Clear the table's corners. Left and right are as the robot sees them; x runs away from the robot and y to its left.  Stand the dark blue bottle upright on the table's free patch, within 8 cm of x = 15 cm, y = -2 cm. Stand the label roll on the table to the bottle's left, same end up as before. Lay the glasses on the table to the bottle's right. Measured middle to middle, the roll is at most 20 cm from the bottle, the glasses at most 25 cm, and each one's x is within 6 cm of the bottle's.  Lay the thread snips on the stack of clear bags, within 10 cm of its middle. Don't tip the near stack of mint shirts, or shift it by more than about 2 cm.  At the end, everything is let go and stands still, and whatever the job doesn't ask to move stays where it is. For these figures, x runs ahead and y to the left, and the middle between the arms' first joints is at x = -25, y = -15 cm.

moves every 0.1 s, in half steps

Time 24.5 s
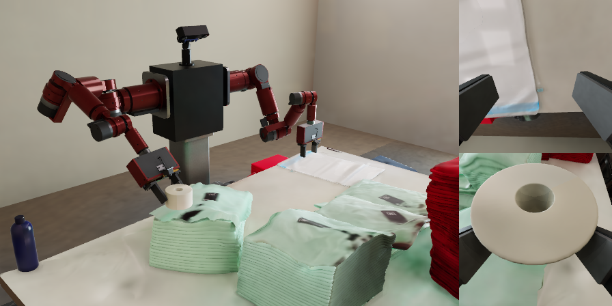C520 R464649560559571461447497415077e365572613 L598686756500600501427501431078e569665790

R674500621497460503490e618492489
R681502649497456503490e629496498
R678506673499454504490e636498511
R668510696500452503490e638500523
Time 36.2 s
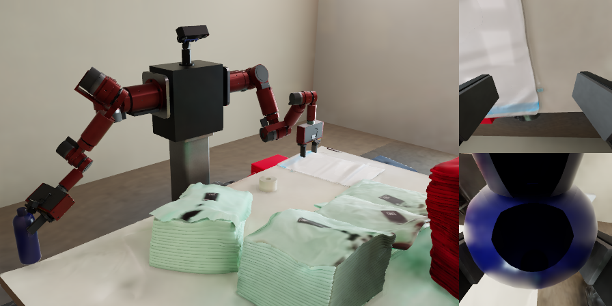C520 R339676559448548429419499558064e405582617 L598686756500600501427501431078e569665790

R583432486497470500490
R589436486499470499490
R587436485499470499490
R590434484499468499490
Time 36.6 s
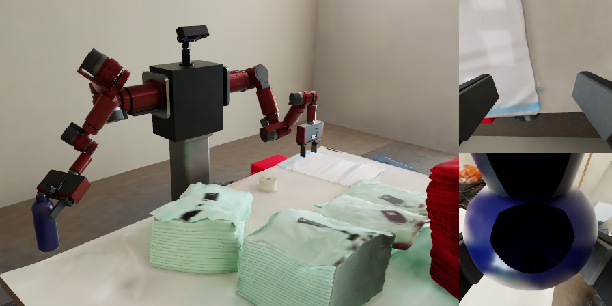C520 R355665556464548420409499541064e406569623 L598686756500600501427501431078e569665790

R589434486499470499490
R587434485499470499490
R589434486499468499490
R589432486497470500490
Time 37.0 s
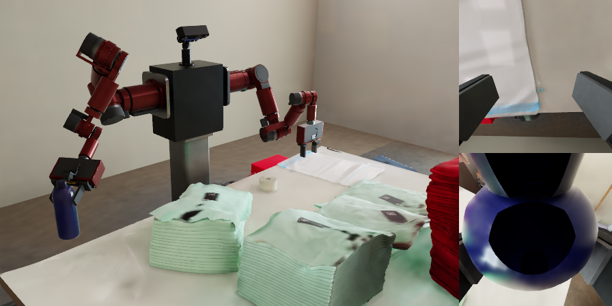C520 R376650554487548413401500515064e403554634 L598686756500600501427501431078e569665790

R589434486497470500490
R590434484499468499490
R587432485499470499490
R587430485497470497490
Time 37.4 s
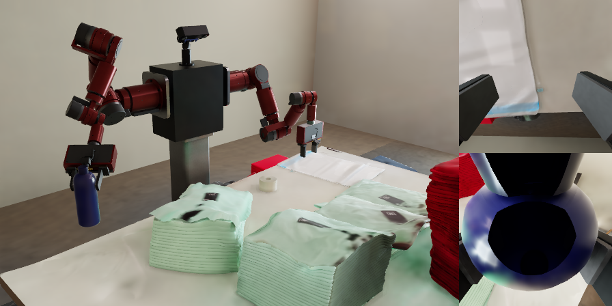C520 R395638551507548413400499492064e396543644 L598686756500600501427501431078e569665790

R589432486497468497490
R587432487499470499490
R587432487499470499490
R552458490497482497490
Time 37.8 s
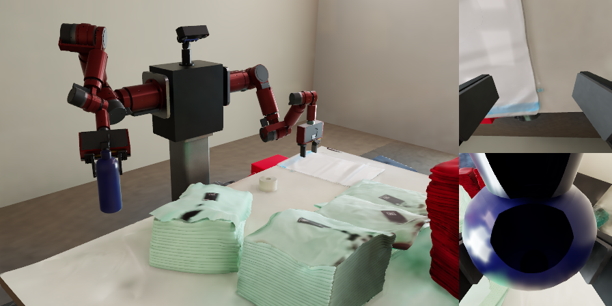C520 R413625549526548416405500470064e384538649 L598686756500600501427501431078e569665790

R511486494
hold
hold
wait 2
R516498506500498500490e507498504
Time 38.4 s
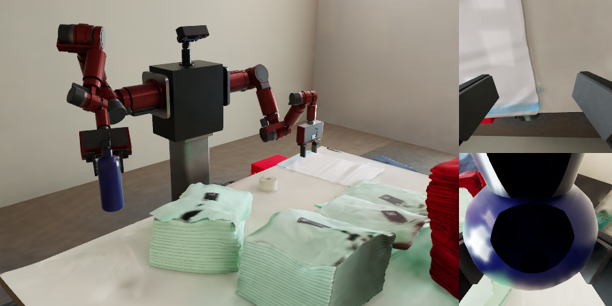C520 R414624549527547416405500469064e383538649 L598686756500600501427501431078e569665790

R561496523499488501490e517496508
R617496547497474503490e527496511
R665498577497462503490e539496517
R699500611499452504490e549496520
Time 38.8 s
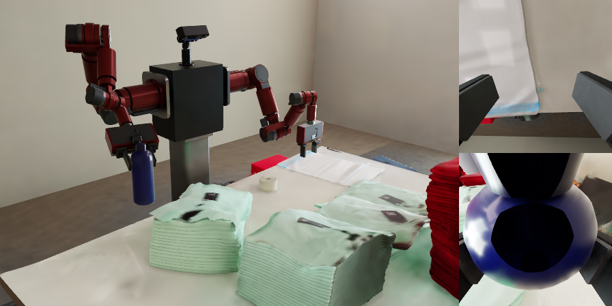C520 R436624558541546421412498453064e388537651 L598686756500600501427501431078e569665790

R719506648499444504490e555496526
R722510686500438503490e559498527
R708514720500436503490e559500530
R685516742501436501490e557504530
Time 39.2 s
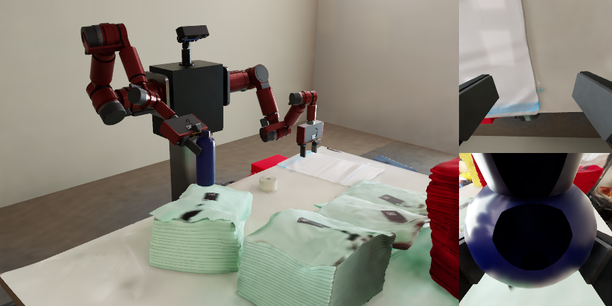C520 R488625603573547451446496416064e401537657 L598686756500600501427501431078e569665790

R653516753503438500490e554506527
R619512749503442500490e548506527
R584510731506450500490e541508524
R556506697504458498490e533508520
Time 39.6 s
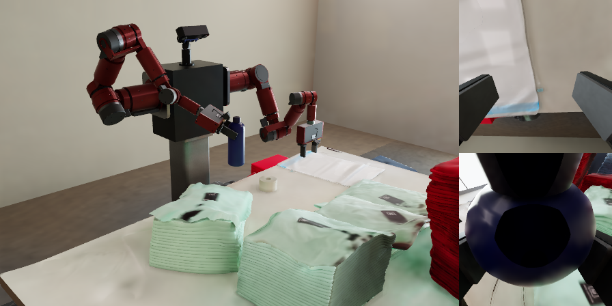C520 R511627653587547485484498401064e410538662 L598686756500600501427501431078e569665790

R532502649504470498490e525506514
R515500587503482500490e515504508
R504500534503492500490e506502503
R502500507
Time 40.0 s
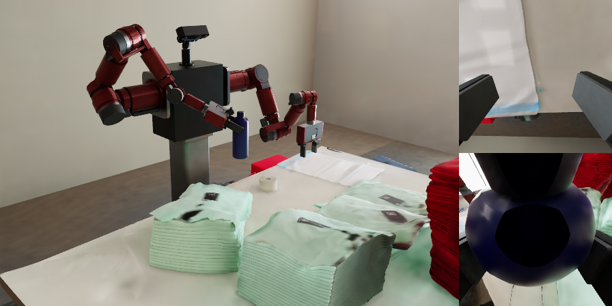C520 R514627669588547496495500400064e413538664 L598686756500600501427501431078e569665790

hold
hold
hold
R504508498e510504504
R515530498499500501490e530518497
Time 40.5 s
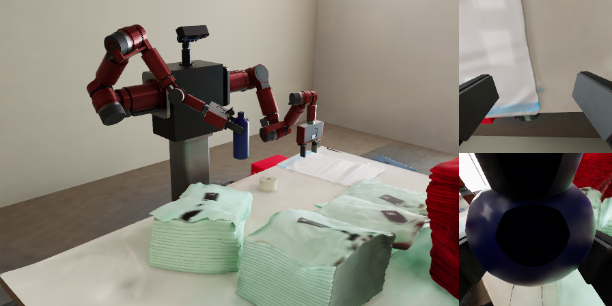C520 R515629669588547496495500400064e416540664 L598686756500600501427501431078e569665790

R528558499497496503490e553538483
R537586504497492506490e573558477
R543608515497490506490e584578476
R545622530499488504490e591596480
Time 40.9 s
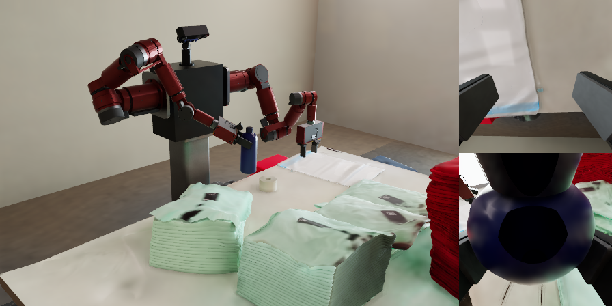C520 R523643670587549499500498400064e428550660 L598686756500600501427501431078e569665790

R539630549500484503490e587608487
R533628568501484501490e578614495
R526620581501484501490e567612504
R518604587504484498490e552604512
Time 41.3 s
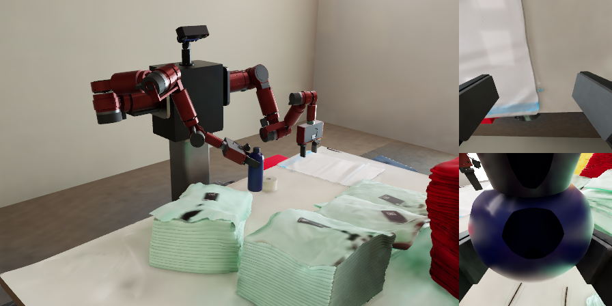C520 R531669682587549508511497401064e445573659 L598686756500600501427501431078e569665790

R511582583506486497490e539588517
R505558569504490498490e526566516
R503532544503494500490e513540509
R502514518e504516504
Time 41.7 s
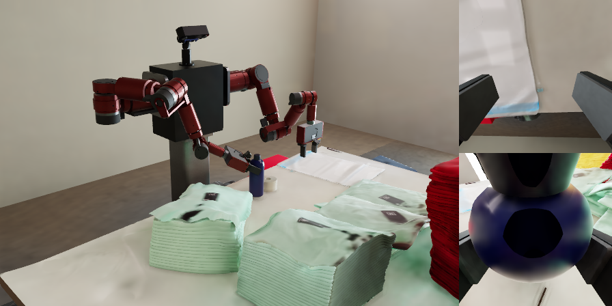C520 R533682695587547516518500402064e450587662 L598686756500600501427501431078e569665790

R502502504
R499500501
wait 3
R500508500
R500516500
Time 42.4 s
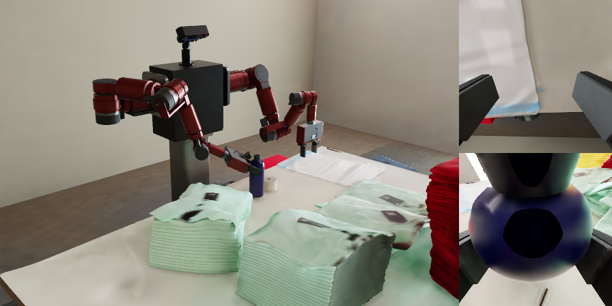C520 R533683696587547516519500402064e451588662 L598686756500600501427501431078e569665790

R500510500499500499516
R500502500499500499516
R500500500500500500511
hold
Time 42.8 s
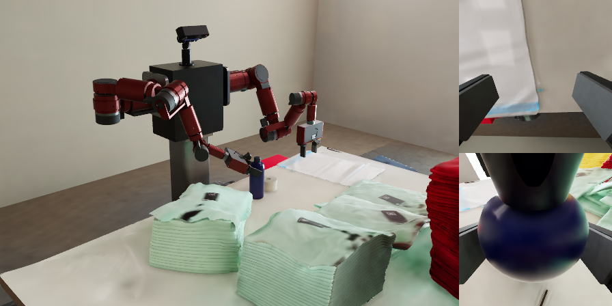C520 R533684696587547516519499402080e451588662 L598686756500600501427501431078e569665790

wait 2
R470476494
R440452489
R438438484
R443432486e468430482
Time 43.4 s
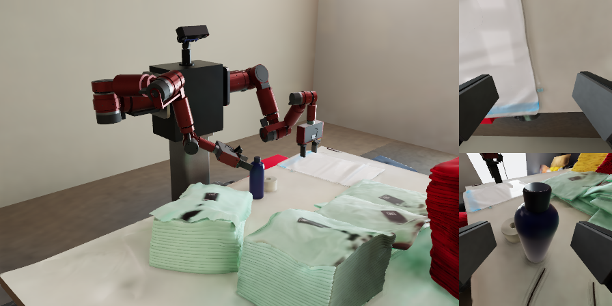C520 R521674694587547517519500402079e447578660 L598686756500600501427501431078e569665790

R455422487e461424483
R465414487
R483448492
R498484496
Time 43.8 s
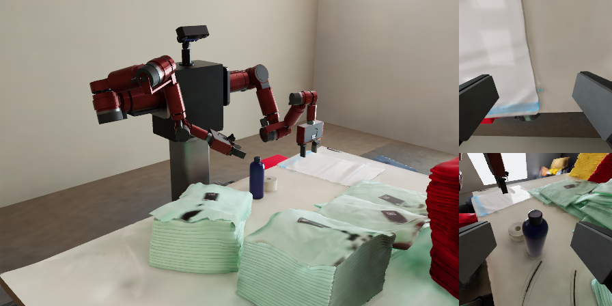C520 R515662693587547516519499402079e440566658 L598686756500600501427501431078e569665790

hold
hold
L505504507e503500506
L521518525503500503500e509502519
L541534550507502507500e517504537
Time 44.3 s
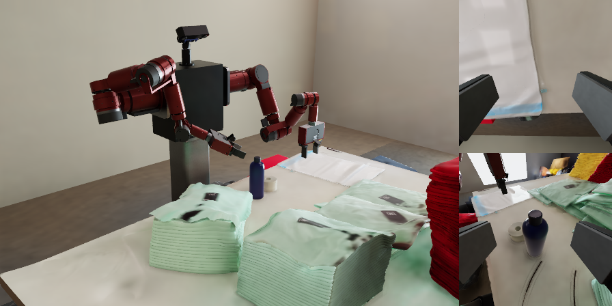C520 R515661693587547516519499402079e440566658 L602689760498600503427501432078e570665794

L558546579510502509500e522504556
L570554604510500509500e527502571
L580554627510498509500e529498584
L585550648508498510500e530492592
